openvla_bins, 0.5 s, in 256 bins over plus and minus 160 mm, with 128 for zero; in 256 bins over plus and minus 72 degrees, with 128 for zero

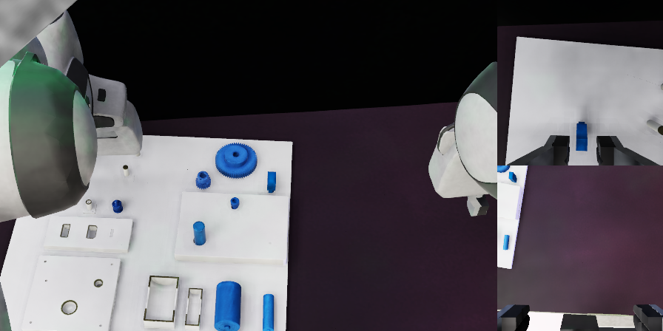R 272 33 818, 1 64 77, 99 -9 7, 78. L -247 -3 1175, 0 62 79, 100 -2 1, 21. Camera 968, 0 -62 -79

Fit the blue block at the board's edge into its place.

128 128 128 128 128 128 255 128 135 136 128 128 128 66
